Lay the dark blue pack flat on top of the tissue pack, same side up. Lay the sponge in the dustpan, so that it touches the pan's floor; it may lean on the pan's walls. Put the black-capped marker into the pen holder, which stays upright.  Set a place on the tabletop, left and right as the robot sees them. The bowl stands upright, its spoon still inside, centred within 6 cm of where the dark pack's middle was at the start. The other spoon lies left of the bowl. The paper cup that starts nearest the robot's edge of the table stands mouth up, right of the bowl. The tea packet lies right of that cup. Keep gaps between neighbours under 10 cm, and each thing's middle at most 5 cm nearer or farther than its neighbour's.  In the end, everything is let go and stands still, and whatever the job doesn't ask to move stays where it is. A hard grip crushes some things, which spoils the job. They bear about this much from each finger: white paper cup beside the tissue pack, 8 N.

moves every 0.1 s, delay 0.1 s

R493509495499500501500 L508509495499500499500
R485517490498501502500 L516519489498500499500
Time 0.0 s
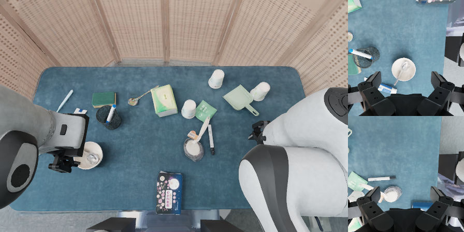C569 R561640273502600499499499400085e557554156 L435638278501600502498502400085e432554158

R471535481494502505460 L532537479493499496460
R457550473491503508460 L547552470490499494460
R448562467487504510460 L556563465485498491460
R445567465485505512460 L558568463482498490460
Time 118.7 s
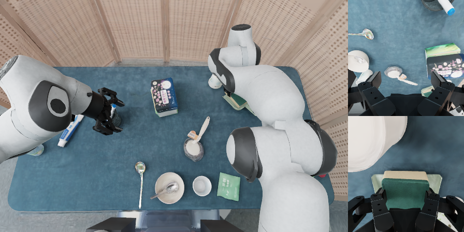C569 R580709362519594471582501557060e560604269 L458655308547588501498500600085e423547200

R501502499500500500515
R501501498500500500507
hold
hold
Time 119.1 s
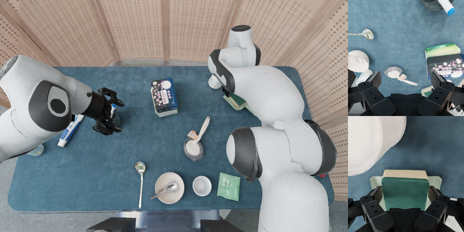C569 R580710363519594472582500557078e560604269 L458655308547588501498500600085e423547200

hold
R500498499
R500498499
R500498499
R500498499
R500498499
R500498499
R500498499
R500498499
R500498499
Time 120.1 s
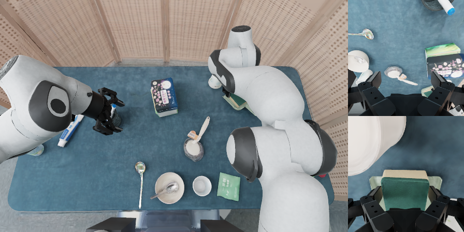C569 R580710363519594472582500557078e560604269 L458655308547588501498500600085e423547200

hold
hold
hold
hold
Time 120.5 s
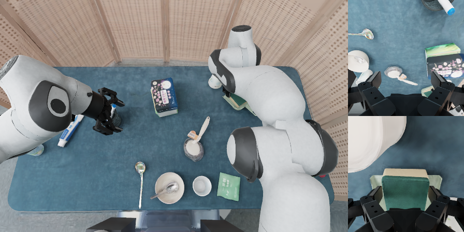C569 R580709362519594472582500557078e560604269 L458655308547588501498500600085e423547200

hold
R498490504
R496480507
R493468510
R490459512
R489446512498500500507
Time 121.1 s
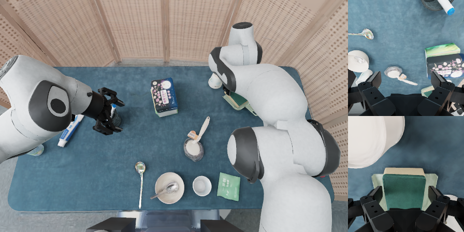C569 R579705364519595474582499557078e560602269 L458655308547588501498500600085e423547200

R489438511498500500507
R492430508498500500505
R494427505
R497449501
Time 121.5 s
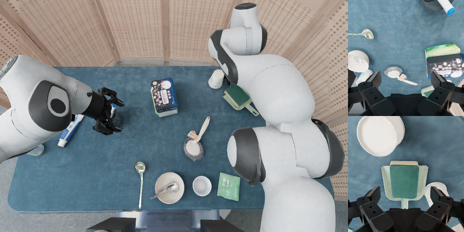C569 R577687367520595474582499557085e559599267 L458655308547588501498500600085e423547200

R499472498
R500493496497500500500
R500504496496500500500
R500506496496500500500
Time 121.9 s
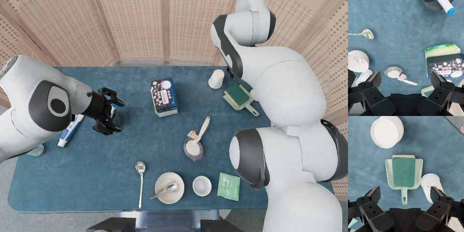C569 R577676368520595475582498557085e559595266 L458655308547588501498500600085e423547200

R499505497497500500500
R499504498497500501500
R499503498
R499503499
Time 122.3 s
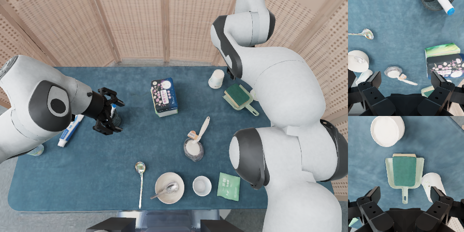C569 R577677367520594473582499557085e559596266 L458655308547588501498500600085e423547200

R499502502
R499501504
R499500504
R499499503
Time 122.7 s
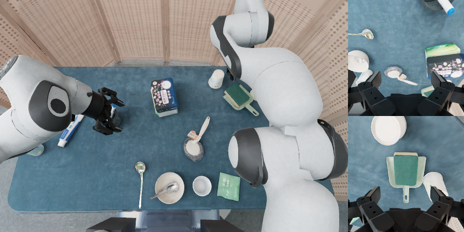C569 R577678366520594471582500557085e559597267 L458655308547588501498500600085e423547200

hold
hold
hold
hold
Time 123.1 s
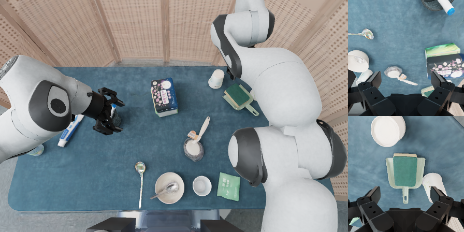C569 R577677367519594472582500557085e559598267 L458655308547588501498500600085e423547200

hold
hold
hold
hold
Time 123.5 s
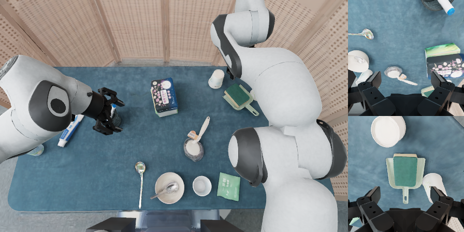C569 R577677367519594472582500557085e559598267 L458655308547588501498500600085e423547200

hold
hold
hold
hold
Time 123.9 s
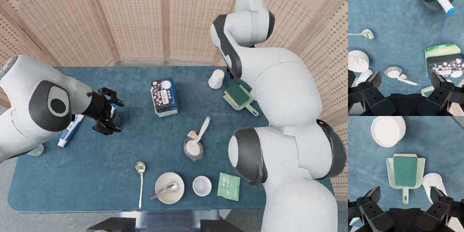C569 R577677367519594472582500557085e559598267 L458655308547588501498500600085e423547200

hold
hold
hold
hold
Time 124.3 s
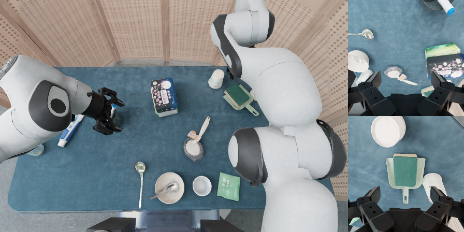C569 R577677367519594472582500557085e559598267 L458655308547588501498500600085e423547200

done
